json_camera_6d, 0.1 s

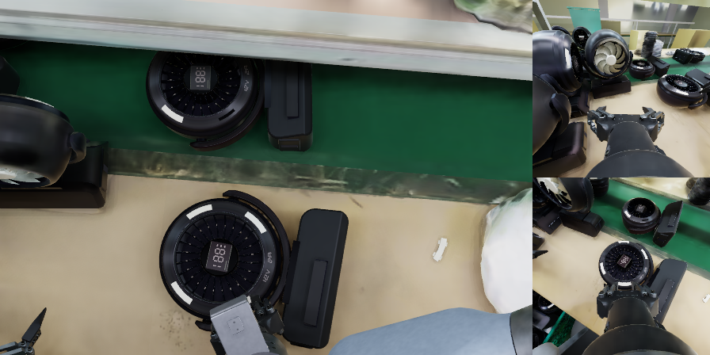R -39 183 868, -15 -14 98, 91 -40 8, 38. L -364 170 870, 26 -61 74, 95 31 -8, 103. Camera 993, 0 -21 -98
{"right": {"position": [-0.039, 0.183, 0.868], "rotation": [-0.381, -0.905, -0.188, 0.913, -0.401, 0.079], "gripper": 0.038}, "left": {"position": [-0.364, 0.170, 0.870], "rotation": [0.187, -0.724, -0.664, 0.947, 0.313, -0.076], "gripper": 0.103}}

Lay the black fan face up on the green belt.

{"right": {"position": [-0.041, 0.182, 0.869], "rotation": [-0.378, -0.906, -0.190, 0.913, -0.398, 0.084], "gripper": 0.027}, "left": {"position": [-0.364, 0.170, 0.870], "rotation": [0.187, -0.724, -0.664, 0.947, 0.313, -0.076], "gripper": 0.103}}
